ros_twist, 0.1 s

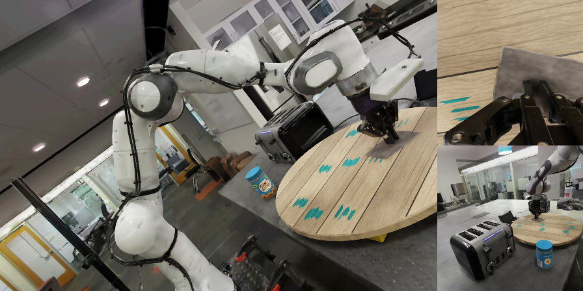R 626 -242 70, 1 5 -100, -99 10 -1, 15. Camera 112 -680 432, 27 95 -15, 72 -30 -62

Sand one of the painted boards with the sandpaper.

twist: {linear: {x: 0.022, y: 0.001, z: 0.006}, angular: {x: 0.00, y: 0.00, z: 0.00}}
gripper: {position: 0.014}
